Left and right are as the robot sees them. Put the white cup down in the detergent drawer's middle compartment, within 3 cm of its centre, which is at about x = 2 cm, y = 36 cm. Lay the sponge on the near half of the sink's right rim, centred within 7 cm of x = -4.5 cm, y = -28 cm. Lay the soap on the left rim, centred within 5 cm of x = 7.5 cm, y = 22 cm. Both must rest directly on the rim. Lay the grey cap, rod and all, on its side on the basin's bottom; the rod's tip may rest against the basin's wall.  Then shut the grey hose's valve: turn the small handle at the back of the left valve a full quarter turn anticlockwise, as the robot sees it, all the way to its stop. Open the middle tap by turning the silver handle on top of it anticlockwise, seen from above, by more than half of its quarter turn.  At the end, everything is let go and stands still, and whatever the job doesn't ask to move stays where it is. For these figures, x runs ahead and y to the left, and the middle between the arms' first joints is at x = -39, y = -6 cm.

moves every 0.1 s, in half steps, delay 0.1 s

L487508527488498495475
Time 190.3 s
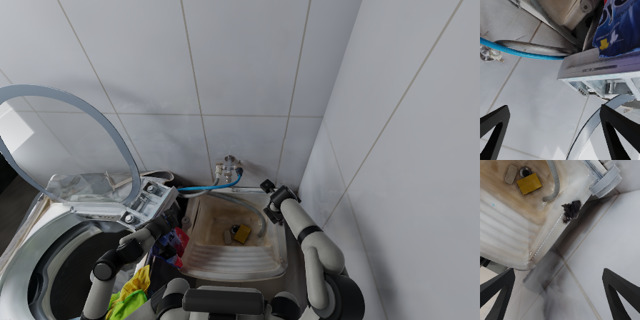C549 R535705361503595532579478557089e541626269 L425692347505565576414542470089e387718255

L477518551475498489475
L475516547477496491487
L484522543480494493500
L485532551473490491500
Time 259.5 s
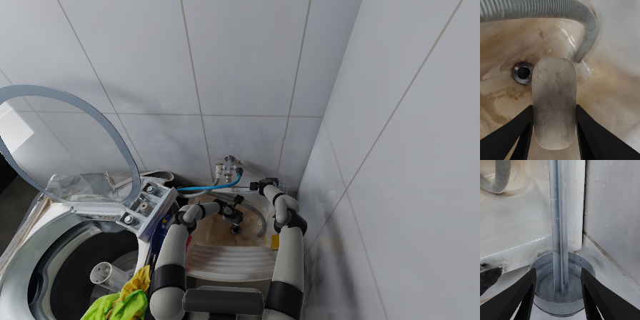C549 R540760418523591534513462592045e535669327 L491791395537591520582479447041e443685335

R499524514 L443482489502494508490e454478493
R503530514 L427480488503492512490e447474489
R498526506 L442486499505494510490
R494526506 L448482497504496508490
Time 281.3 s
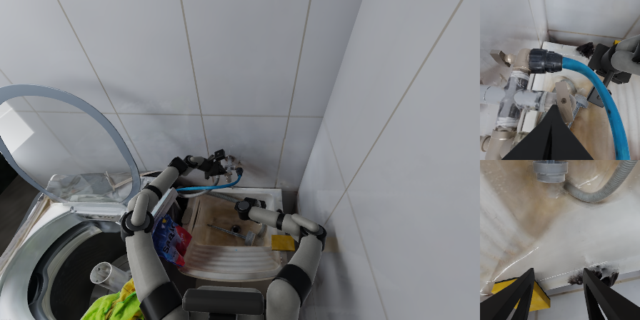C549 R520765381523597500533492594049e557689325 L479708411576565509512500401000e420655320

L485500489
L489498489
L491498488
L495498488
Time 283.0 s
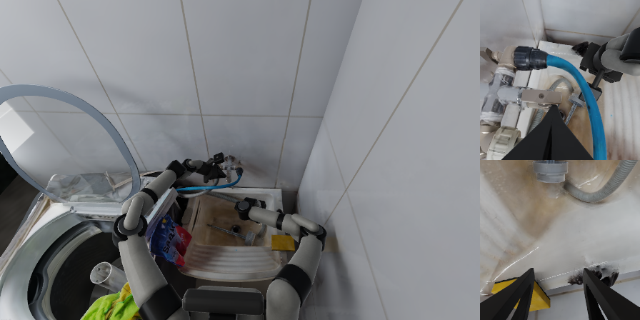C549 R520765381523597500533492594049e557689325 L479708406576565510513500401000e417652316

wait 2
L488494497500500500540
L476486493500500500540
L457470476500500500540
L452458459500500500530
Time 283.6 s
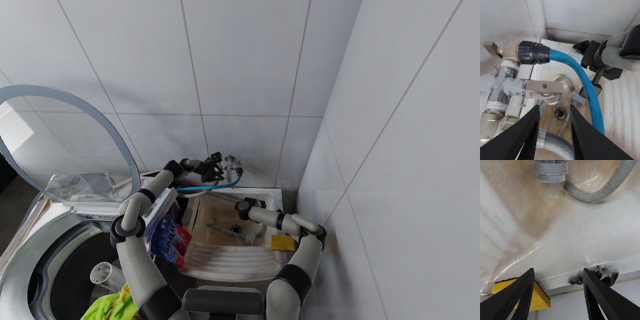C549 R520765381523597500533492594049e557689325 L475706405575565511514500401036e415651314

L449448451500500500517
L447444447500500500507
L449446445
L447448445
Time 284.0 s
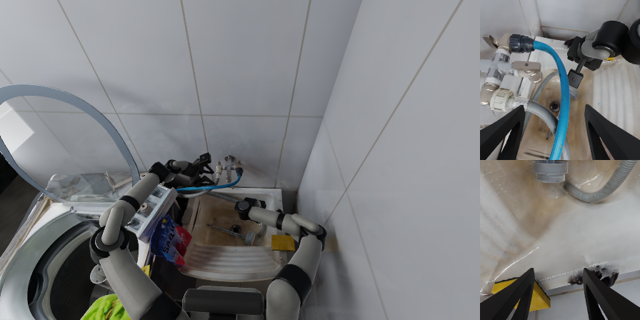C549 R520765381523597500533492594049e557689325 L465697395575565510514500401059e409646304

L468468468
L489488489
L506502496
L506504496
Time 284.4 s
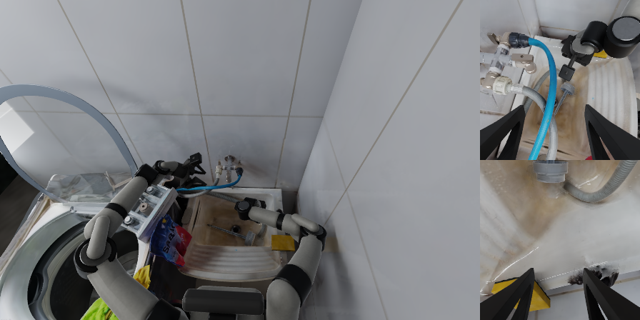C549 R520765381523597500533492594049e557689325 L459691390575565512514501401059e406644296

L504504496
L504504496
L504504498
hold
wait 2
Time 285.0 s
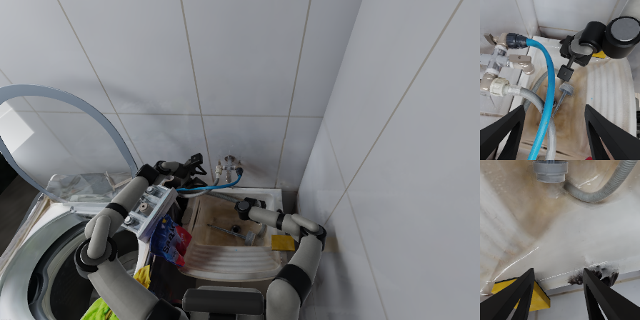C549 R520765381523597500533492594049e557689325 L460691390575565511514500401059e406644296

hold
hold
hold
hold
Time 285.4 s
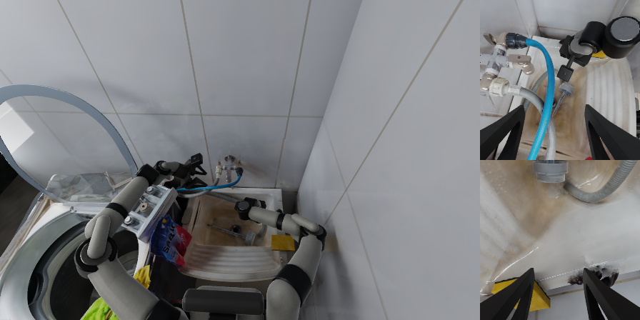C549 R520765381523597500533492594049e557689325 L460691390575565511514500401059e406644296

hold
hold
hold
hold
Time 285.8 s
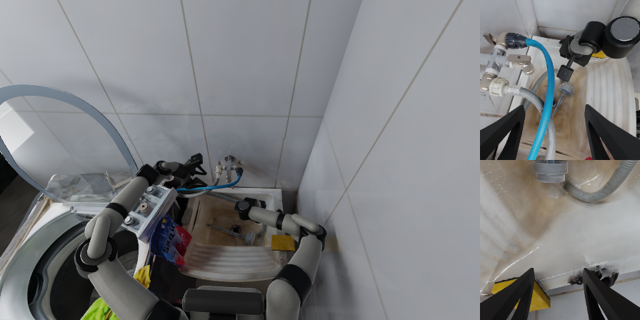C549 R520765381523597500533492594049e557689325 L460691390575565511514500401059e406644296

hold
hold
hold
hold
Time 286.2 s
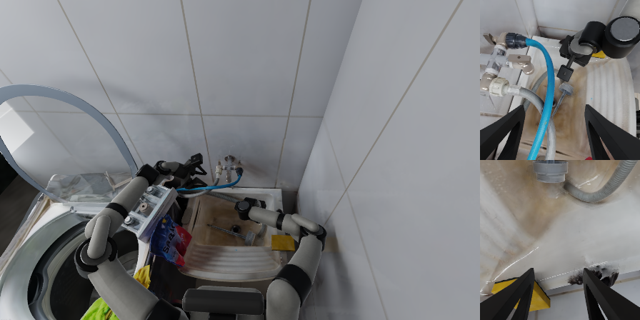C549 R520765381523597500533492594049e557689325 L460691390575565511514500401059e406644296

done
